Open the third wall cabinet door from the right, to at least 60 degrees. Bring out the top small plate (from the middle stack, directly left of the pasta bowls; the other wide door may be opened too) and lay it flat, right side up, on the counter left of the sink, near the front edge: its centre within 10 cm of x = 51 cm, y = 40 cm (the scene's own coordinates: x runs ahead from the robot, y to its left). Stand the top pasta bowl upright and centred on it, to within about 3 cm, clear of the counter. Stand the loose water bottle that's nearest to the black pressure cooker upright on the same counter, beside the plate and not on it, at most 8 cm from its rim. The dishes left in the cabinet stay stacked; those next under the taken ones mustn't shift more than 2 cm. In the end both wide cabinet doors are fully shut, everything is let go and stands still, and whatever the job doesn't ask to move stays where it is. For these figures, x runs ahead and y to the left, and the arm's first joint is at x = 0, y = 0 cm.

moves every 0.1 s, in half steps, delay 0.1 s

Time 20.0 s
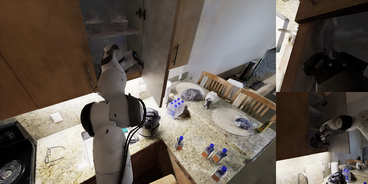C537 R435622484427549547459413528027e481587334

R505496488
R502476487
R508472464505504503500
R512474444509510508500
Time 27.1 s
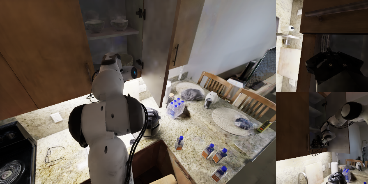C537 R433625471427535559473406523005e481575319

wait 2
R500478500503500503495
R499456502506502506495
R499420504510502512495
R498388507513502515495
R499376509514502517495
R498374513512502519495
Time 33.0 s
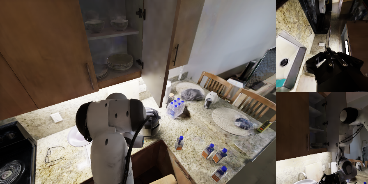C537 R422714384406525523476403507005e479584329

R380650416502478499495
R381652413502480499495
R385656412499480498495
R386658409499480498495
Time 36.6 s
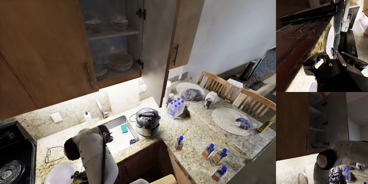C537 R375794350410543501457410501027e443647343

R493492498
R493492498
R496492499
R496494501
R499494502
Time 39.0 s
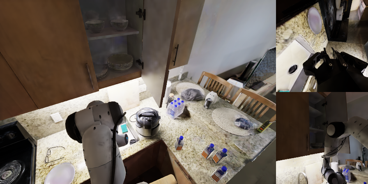C537 R412736393414550512451413509027e465595336

R581358599496520489500
R579358599495520489500
R580358597495522489500
R580358597495524489500
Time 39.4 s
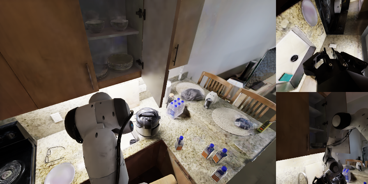C537 R423715408417553519449415515027e472584327

R581356599496526489500
R579356601496526489500
R580354603496528489500
R578352606496530487500
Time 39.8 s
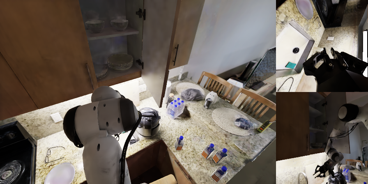C537 R435693421422556528449417523027e478575318

R578350606496532487500
R577348606496534489500
R576348604496538489500
R575348602496540489500
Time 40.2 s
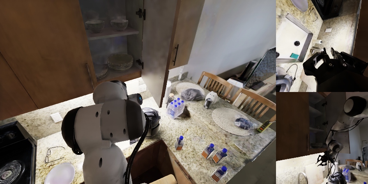C537 R444674433429560537449420532027e482571310

R573346603496542489500
R571344602497544490500
R568342605495548491500
R566340605495550491500
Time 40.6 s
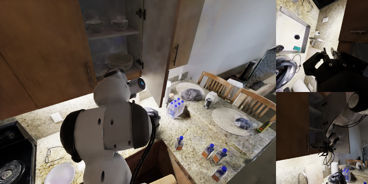C537 R457648447442565550454424546027e485568305

R561340609495554491500
R557340612497556490500
R551346618498558492500
R545350624498560492500
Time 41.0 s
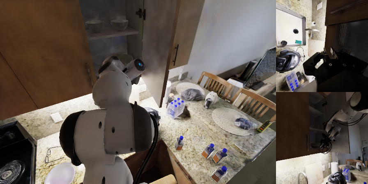C537 R467625459460569560465428559027e485568305

R533376634498560492500
R522400646498558492500
R503442646498548494500
R490474643496540495500
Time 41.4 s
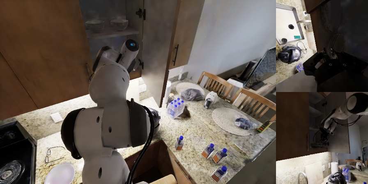C537 R472610473478571567481429568027e481572312

R484496624498530494500
R481506608498524492500
R482504579500514494500
R484496555500508494500
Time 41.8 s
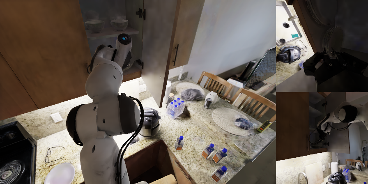C537 R471611485486572568488431571027e477578322

R486492536501504496500
R489488524
R489490520
R491492517
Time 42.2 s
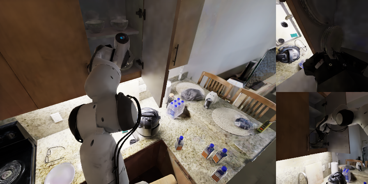C537 R470611487487572568488431572027e475581326

R491494517
R492496515
R495496510
R499496504
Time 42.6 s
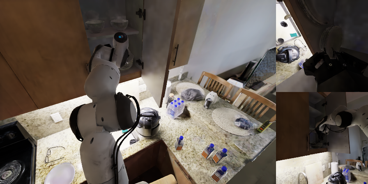C537 R469611489488572568488431571027e475583327

R502496499
R503496495
R501498496
R498500494
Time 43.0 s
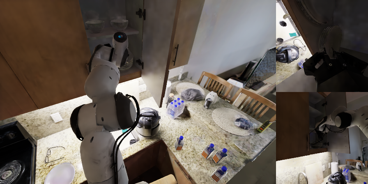C537 R470610490489572568488431571027e475583328

R498500494
R498500494
R498500494
R498500494
R498500494
R497510497
R498522499
R497534503
R495542506
R495544510
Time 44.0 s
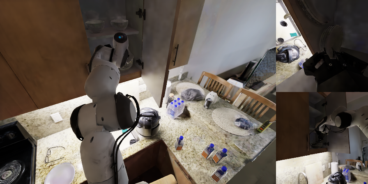C537 R470614489489574567488432573027e474583328

R494542514
R495534516506498500500
R496528516506498500500
R497518511506498500500
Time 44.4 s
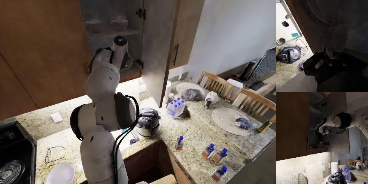C537 R469618490489574566488433573027e474584328

R499512504506498500500
R500510500506498500500
R499510498506498500500
R498508494504498501500
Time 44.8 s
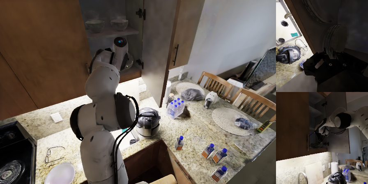C537 R470618490489573567488432572027e474584329

R497508490
R497508490
R497508490
R498508492
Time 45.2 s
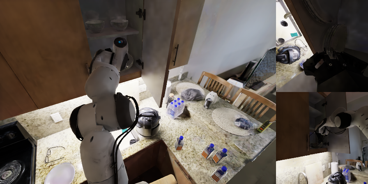C537 R470618490489573567489432572027e474584328

R498508492
R498508494
R498508494
R496508495
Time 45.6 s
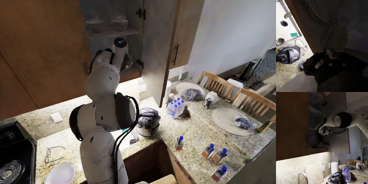C537 R470619489489573568488431572027e474583327

R496506495
R497506497
R497506497
R498504499
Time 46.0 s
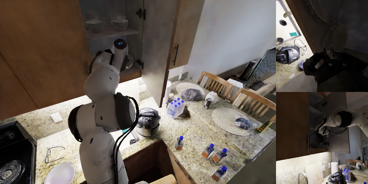C537 R470619489489572569488431571027e474582327

R498504501
R498504501
R498504501
R498504501
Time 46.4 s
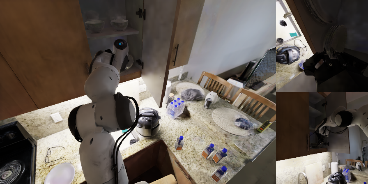C537 R470619489489572569488431571027e474582327

R498504501
R498504501
R500504500
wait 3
R501498504
R500494506
R499488509
R499484511
R499484511
R502484512
R502486512
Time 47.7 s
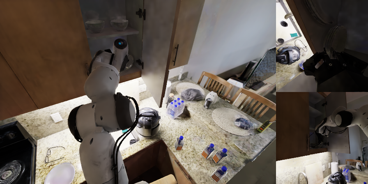C537 R469619488488573568488431572027e474582327

R502486514
R502486514
R502486514
R502486514
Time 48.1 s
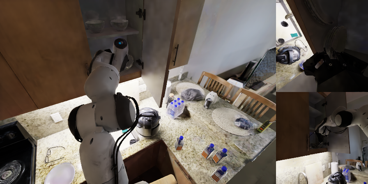C537 R469619488488573567487432572027e474583327

R504486513
R502486512
R500488508
R499492504
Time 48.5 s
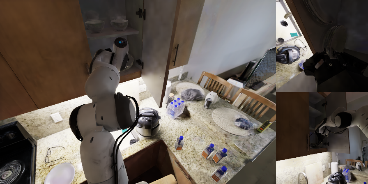C537 R469618490488573568487431571027e474583328

R498496501
R500498500
hold
hold
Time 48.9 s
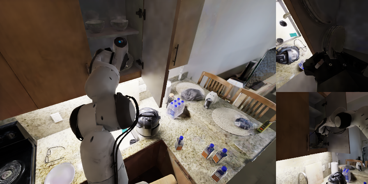C537 R469617490488572568488431571027e474584328

R501500498500500500473
R501500498500500500473
R501500498500500500476
R501500498500500500486
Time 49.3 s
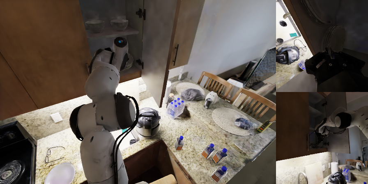C537 R469617490488572568488431571006e474584328

R501502498500500500495
R501502498500500500495
R501502498500500500495
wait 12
R502494499
R501488502
R501468504
R500450506502500501495
R499426504
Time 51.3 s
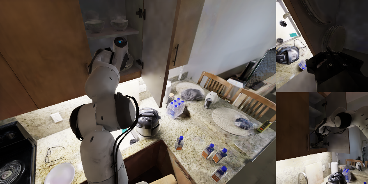C537 R469617490488572568488431571005e474584328

R501404504504500501495
R501396504506500500495
R498396507508500500495
R496416507508500498495
